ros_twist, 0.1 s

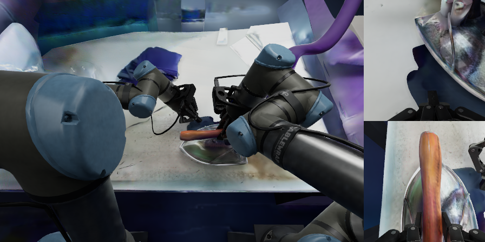R 355 -121 131, -16 31 -94, 99 1 -17, 31. L 467 -54 21, -22 -63 -74, -94 33 0, 0. Camera 70 -11 747, 47 3 -88, 1 -100 -3

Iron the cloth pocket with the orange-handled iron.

right_twist: {linear: {x: 0.001, y: 0.002, z: -0.049}, angular: {x: 0.00, y: 0.00, z: 0.00}}
right_gripper: {position: 0.000}
left_twist: {linear: {x: 0.003, y: 0.001, z: -0.003}, angular: {x: 0.00, y: 0.00, z: 0.00}}
left_gripper: {position: 0.000}
